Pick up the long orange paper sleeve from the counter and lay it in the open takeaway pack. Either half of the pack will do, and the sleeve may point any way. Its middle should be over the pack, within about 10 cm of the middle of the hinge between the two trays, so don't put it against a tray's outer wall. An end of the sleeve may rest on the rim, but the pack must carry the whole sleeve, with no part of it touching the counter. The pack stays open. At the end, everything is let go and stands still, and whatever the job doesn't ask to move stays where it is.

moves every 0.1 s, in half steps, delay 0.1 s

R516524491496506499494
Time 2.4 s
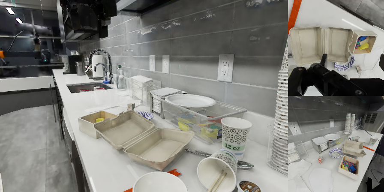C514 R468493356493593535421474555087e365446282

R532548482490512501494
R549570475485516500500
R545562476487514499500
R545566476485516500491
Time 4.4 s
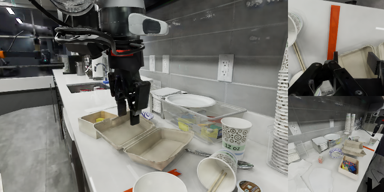C514 R490545345498600506446494584054e386434303

R525578485487512498500
R524588483485512498500
R518570484487510498500
R517576487491506498500
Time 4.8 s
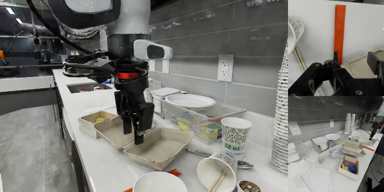C514 R492556344498600501450498587054e393432309

R518580489495504497500
R516586489
R513572488
R510566491
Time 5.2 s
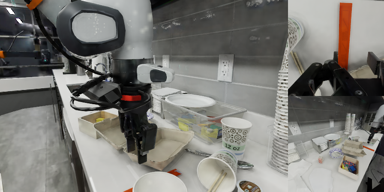C514 R493566343499600499451500587054e400432314

R509556495
R508550498
R508544498
R506536500
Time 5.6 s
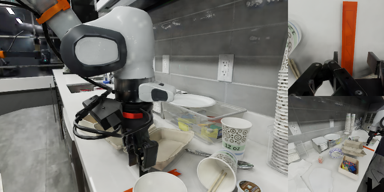C514 R494574342499600499452501588054e406432318

R506530500
R504526501
R504524501
R504522501
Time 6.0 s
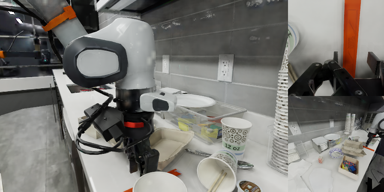C514 R494578342499600499452501588054e410433321

R502522501
R502516501
R502510501
R502506501
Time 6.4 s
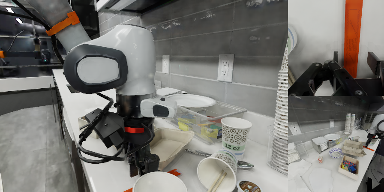C514 R494580342499600499452501588054e412433322

R503502503
hold
hold
hold
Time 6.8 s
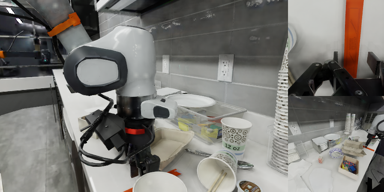C514 R495580342500600500452500588054e413434323

hold
hold
R500510500
R500522500500498500500
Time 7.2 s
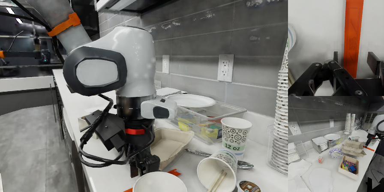C514 R495581342500600500452500587054e413434323

R499526498
R501526498
R501520498
R502514499
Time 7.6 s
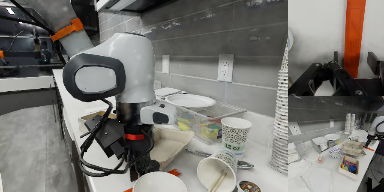C514 R495584342500600500451500587054e415434325

R502508501
R502502501
hold
hold
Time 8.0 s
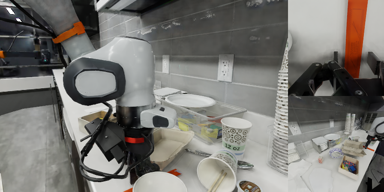C514 R494585342500600500451500587054e416435326

R502500501498500501460
R502500501498500501460
R502500501498500501460
R500500500498500501460
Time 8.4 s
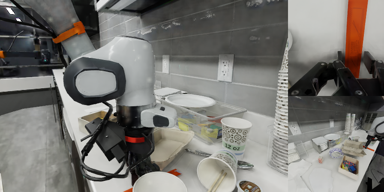C514 R495585342500600500451500587030e416435326

R498496499498500501468
R498498499498500501473
R498498499498500501473
R498498499498500501473
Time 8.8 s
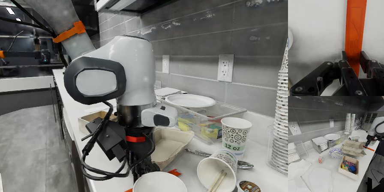C514 R495585342500600500451500587027e416435325

R498498499
R498498499
R497498497
R498498499
R478492488499502502490
R458488477497502505490
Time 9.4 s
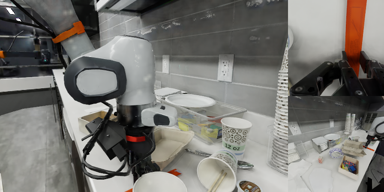C514 R495585342501600499450501587027e415434325

R433478463496502509490
R411470453496502514490
R417470459498502513490
R416454460497502518490
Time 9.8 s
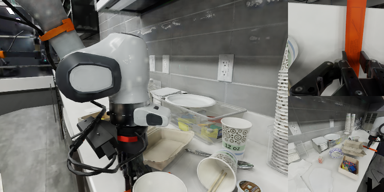C514 R487583337496600495450503587027e410433320

R413440459493502521490
R422416462492502521490
R435396469491502519490
R462384490495500512490
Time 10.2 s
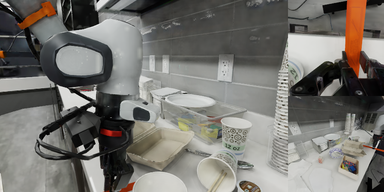C514 R477575331485598490450501587027e400432313

R488376508498498507490
R519388536501492502490
R538402560500484500490
R546430578501478502490
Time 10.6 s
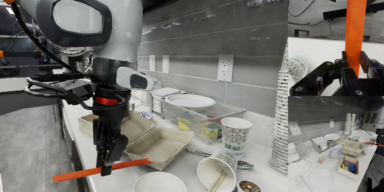C514 R479558335485598488446502584027e391432308

R546456593500476506490
R546474595500474508490
R535488569500480508490
R538498568500478508490
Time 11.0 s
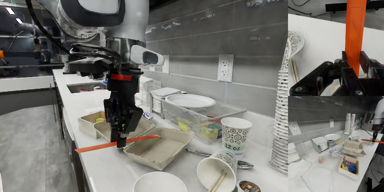C514 R485553346488598486438503578027e395432311

R540504574501476510490
R546506587500474508490
R538506574500480508490
R539514578500480508490
